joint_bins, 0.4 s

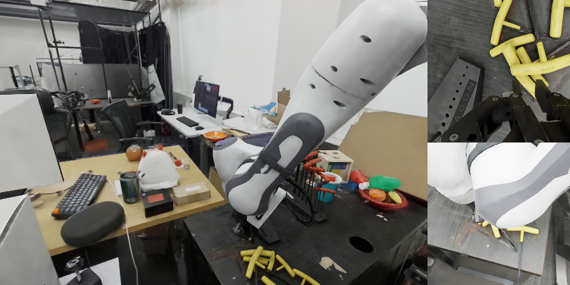R joints 40 59 -21 -97 12 138 12, 557 165 97, -16 -26 -95, -7 97 -25, 23. Camera 251 595 618, 71 -60 -36, -64 -77 1

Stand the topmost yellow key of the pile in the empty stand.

119 141 134 160 126 90 117 64
